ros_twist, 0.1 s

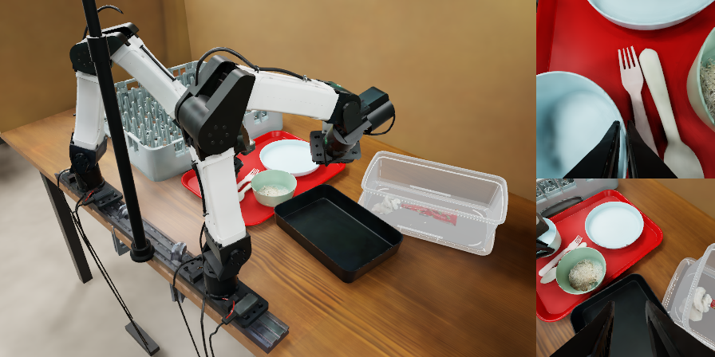R 341 -244 186, 46 52 -72, 75 -67 -1, 32. L 281 11 41, 55 11 -83, -4 -99 -15, 9. Camera -364 -705 711, 60 55 -58, 67 -74 0

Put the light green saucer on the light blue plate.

right_twist: {linear: {x: -0.025, y: 0.013, z: 0.002}, angular: {x: 0.03, y: -0.07, z: 0.09}}
right_gripper: {position: 0.032}
left_twist: {linear: {x: 0.000, y: 0.000, z: 0.010}, angular: {x: 0.00, y: 0.00, z: 0.00}}
left_gripper: {position: 0.000}
